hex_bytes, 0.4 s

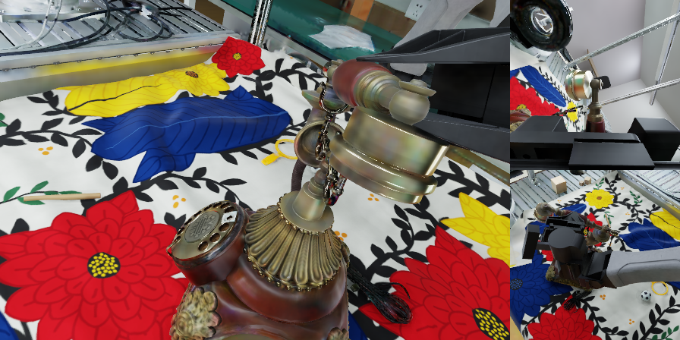R 109 94 246, -94 5 -35, -17 -93 33, 32. Camera 369, 14 60 79, 98 -22 0

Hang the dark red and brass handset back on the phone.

8097FD7FB8047FD818FFF
